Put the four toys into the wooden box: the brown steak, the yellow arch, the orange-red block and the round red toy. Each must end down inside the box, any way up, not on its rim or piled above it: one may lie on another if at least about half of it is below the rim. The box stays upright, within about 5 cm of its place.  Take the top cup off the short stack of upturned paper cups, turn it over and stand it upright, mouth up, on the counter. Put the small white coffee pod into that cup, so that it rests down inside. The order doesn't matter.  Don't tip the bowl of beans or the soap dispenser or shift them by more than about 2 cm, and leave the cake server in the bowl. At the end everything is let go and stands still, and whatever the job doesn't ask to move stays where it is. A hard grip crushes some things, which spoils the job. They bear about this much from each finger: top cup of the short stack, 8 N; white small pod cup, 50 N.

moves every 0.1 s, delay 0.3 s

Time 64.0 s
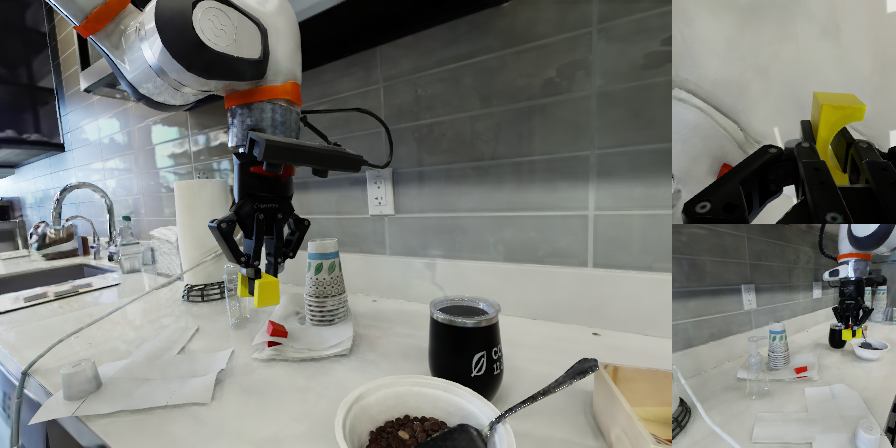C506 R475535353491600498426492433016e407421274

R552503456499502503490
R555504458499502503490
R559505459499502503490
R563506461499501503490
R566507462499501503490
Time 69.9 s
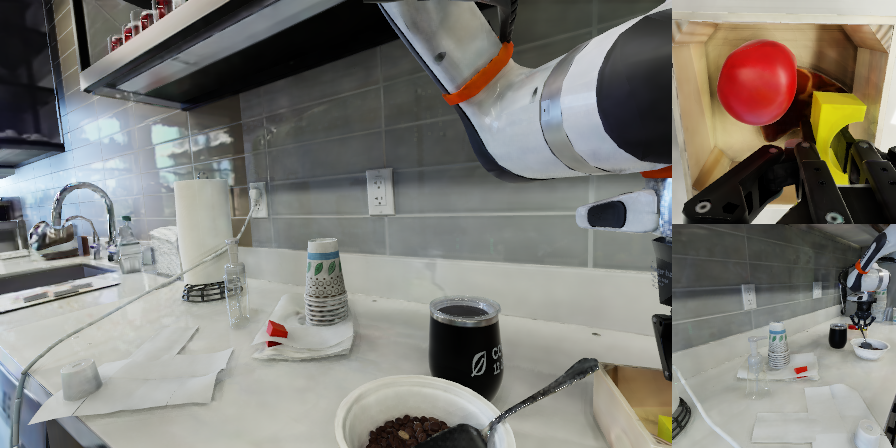C506 R571562313500600501462501407016e469437298

hold
hold
hold
hold
hold
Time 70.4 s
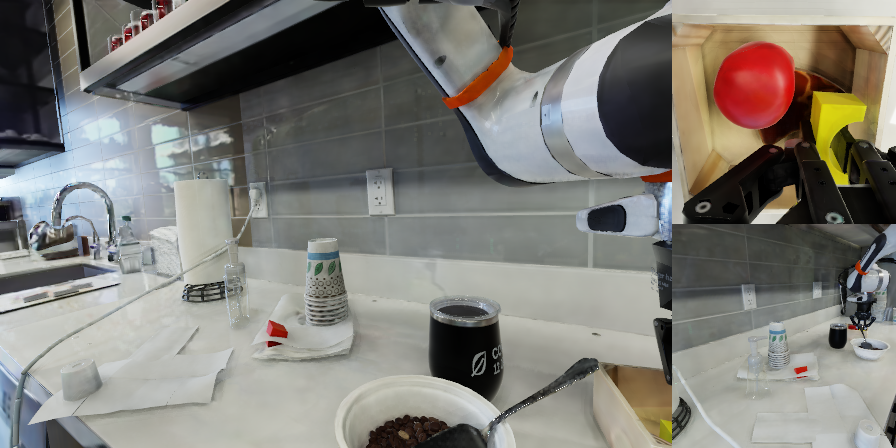C506 R571563313500600500461500408016e469437298

hold
R501499500500500501514
R500499500500500501508
R500500500500500501508
hold
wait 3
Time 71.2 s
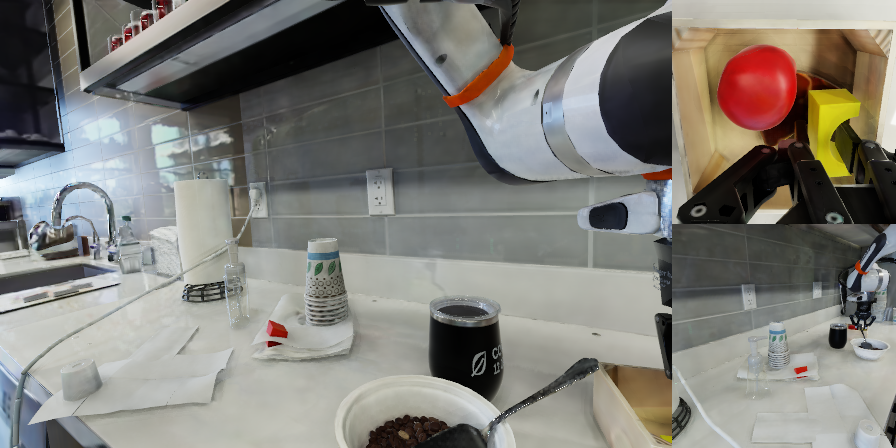C506 R572562313501600500461500408023e469437298

hold
hold
hold
R500494500
R500489500
R499474501
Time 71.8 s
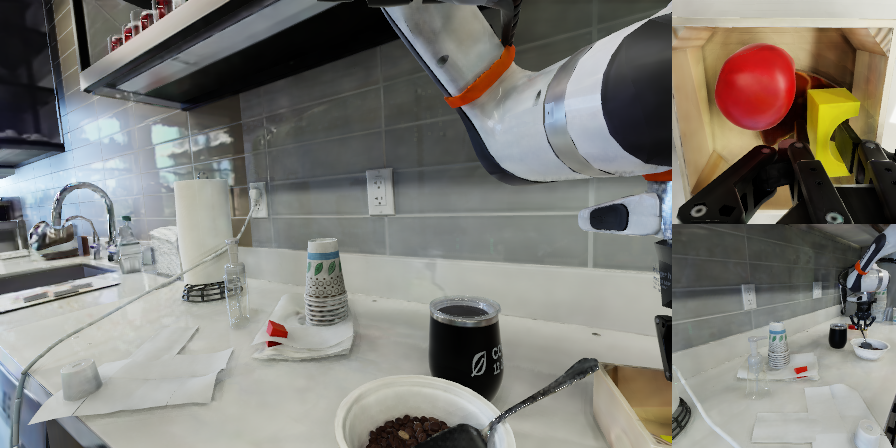C506 R571563313500600500461500408023e469437298

R497460502
R488445512
R480435523
R468433537500500499540
R460435548500500499540
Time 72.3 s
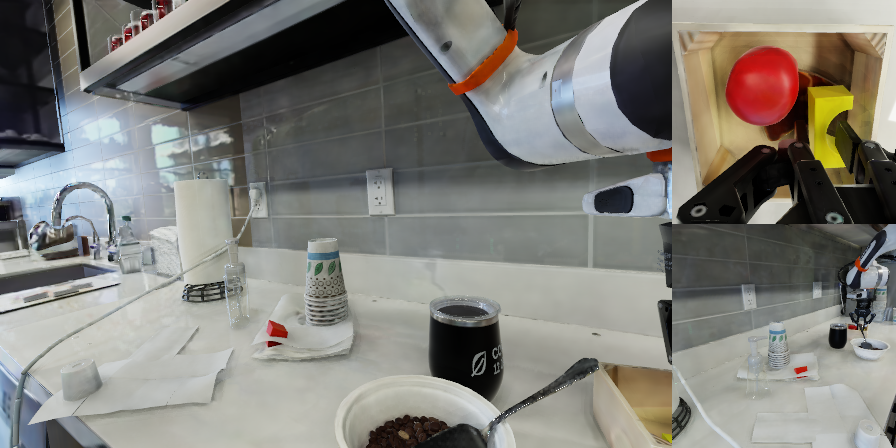C506 R572559313499600500461500408023e469437298

R450445554499506499538
R443455555499512499529
R434471553499523499520
R428482550500532499511
R423494546500542499500
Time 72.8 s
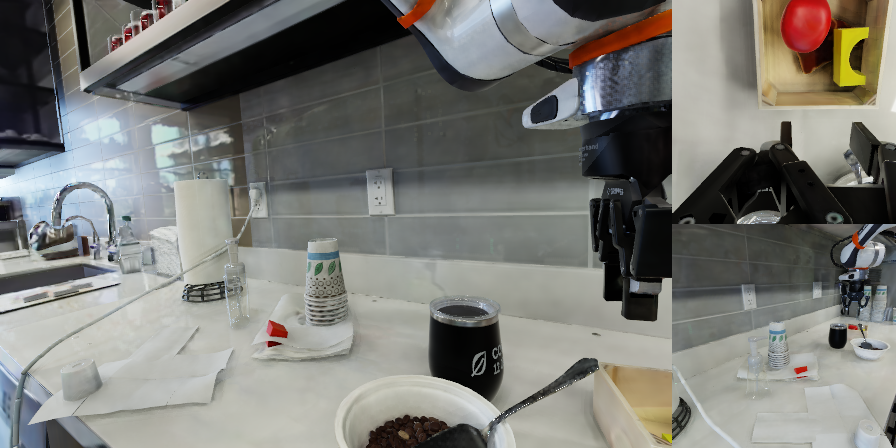C506 R564534329499600500458500409049e456429297

R420502543500548499500
R420509540500554499500
R421513538500557498500
R423517538500559497500
R426519537501559496500
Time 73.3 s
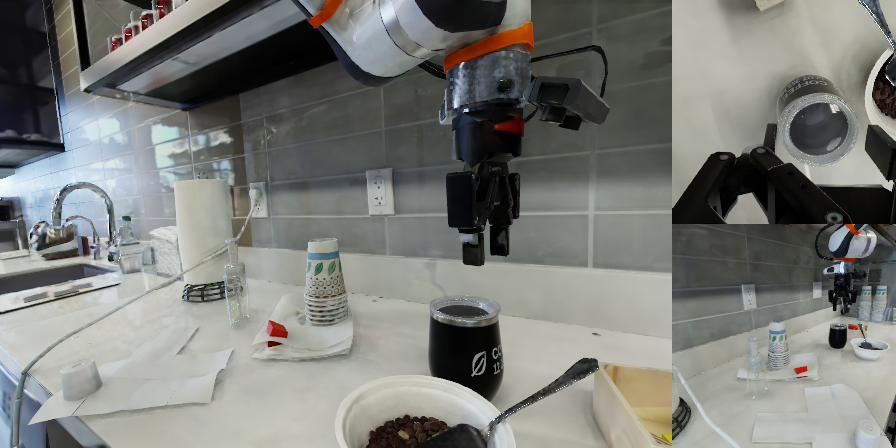C506 R540529350497600499422497438065e442423297

R446514525501543496500
R446514526502543496500
R444515528502547496500
R436518536502552496500
R428520542503554497500
